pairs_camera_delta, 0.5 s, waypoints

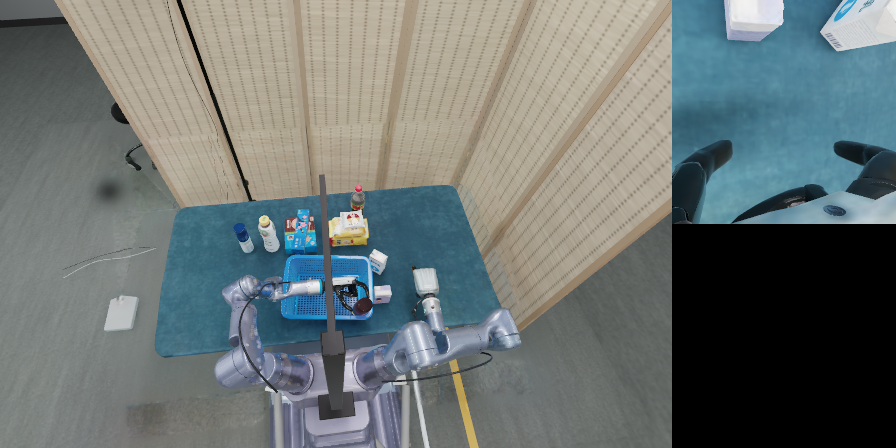R 311 227 1306, -9 24 97, -7 -97 24, 77, tips 7 79 134, 0 143 143, -14 79 95, -27 82 77, -43 81 68. L 84 289 1240, 63 63 -47, 78 -53 34, 73, tips 8 81 132, 23 141 144, 25 77 89, 38 78 75, 54 78 64. Camera 1331, -1 -56 -83

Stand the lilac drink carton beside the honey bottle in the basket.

R: position x=-62 y=+11 z=+4 rotation rx=-4.6 ry=+4.2 rz=-0.5 grip=+1 | L: position x=-15 y=-30 z=-11 rotation rx=-0.5 ry=+0.9 rz=-0.3 grip=+7 thumb thumb_x=+0 thumb_y=+1 thumb_z=-1
